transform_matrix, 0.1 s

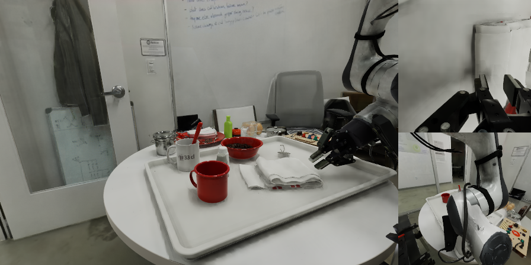R 442 -79 51, 38 69 -62, 30 54 79, 24. Camera 136 480 301, 85 -46 -25, -48 -87 -5
matrix: -0.874 0.301 0.381 0.442 0.486 0.537 0.690 -0.079 0.004 0.788 -0.616 0.051; gripper: 0.024

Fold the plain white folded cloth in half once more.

matrix: -0.874 0.312 0.372 0.446 0.486 0.565 0.667 -0.072 -0.002 0.764 -0.645 0.038
